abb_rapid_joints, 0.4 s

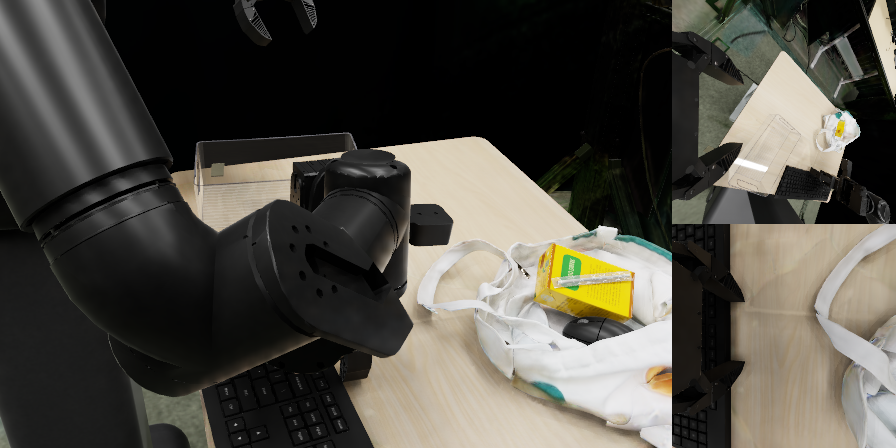R joints -28 -34 63 -101 -124 36 -82, 270 -92 -11, -3 -1 -100, 5 -100 1, 94. L joints -38 104 -68 -97 51 -6 -48, 349 464 200, 31 -54 -78, -87 -50 0, 94. Camera 102 -702 553, 23 83 -51, 96 -27 0
T_ROB_R: MoveAbsJ [-27.8,-34.0,63.0,-101.2,-123.8,36.4,-81.5], vmax, fine, tool0;
T_ROB_R: g_MoveTo 94.4;
T_ROB_L: MoveAbsJ [-37.7,103.9,-68.5,-97.3,51.5,-6.1,-48.1], vmax, fine, tool0;
T_ROB_L: g_MoveTo 93.7;

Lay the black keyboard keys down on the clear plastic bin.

T_ROB_R: MoveAbsJ [-25.0,-39.0,64.6,-108.0,-123.2,31.6,-80.8], vmax, fine, tool0;
T_ROB_L: g_MoveTo 93.5;
